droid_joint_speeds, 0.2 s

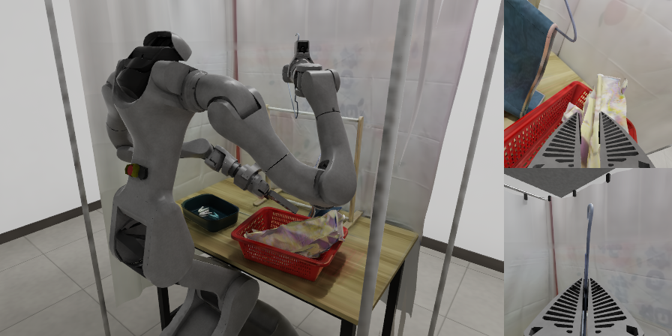R joints -56 -41 17 -150 90 -56 -18, 515 -53 639, 76 65 2, 65 -76 -1, 5. L joints 58 43 47 -121 -71 36 3, 376 -168 166, 25 -85 -46, -70 -49 53, 33. Camera -587 -772 734, 72 60 -34, 64 -77 0

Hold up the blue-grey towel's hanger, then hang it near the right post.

[-0.30, 0.01, -0.02, -0.11, -0.30, 0.00, 0.24, 0.99, 0.11, 0.03, -0.08, -0.18, 0.00, -0.11, 0.19, 0.71]
